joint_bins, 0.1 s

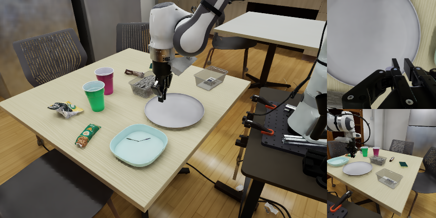R joints -5 22 15 -128 -13 150 22, 539 107 105, 2 0 -100, 6 100 0, 16. Camera 215 790 583, 35 -74 -58, -91 -42 -1

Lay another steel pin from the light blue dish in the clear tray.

133 132 128 133 127 126 132 46
